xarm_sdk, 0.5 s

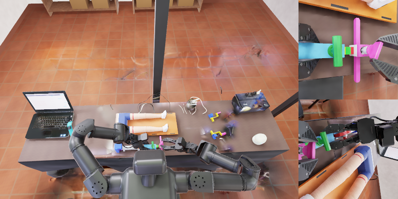R 295 -120 98, 29 81 -51, 94 -35 -2, 36. L 295 -3 23, 0 -50 -86, -100 -1 1, 30. Camera -82 -1 1339, 53 -2 -84, -4 -100 0
right.set_servo_cartesian([295.0, -120.5, 97.7, -177.3, -59.6, 67.3])
right.set_gripper_position(281)
left.set_servo_cartesian([294.6, -2.6, 22.7, 179.6, -30.1, -89.2])
left.set_gripper_position(236)

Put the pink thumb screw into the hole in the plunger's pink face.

right.set_servo_cartesian([295.3, -121.0, 91.2, -177.3, -59.5, 67.2])
right.set_gripper_position(191)
left.set_servo_cartesian([294.8, -2.7, 22.7, 179.7, -30.1, -89.1])
left.set_gripper_position(147)
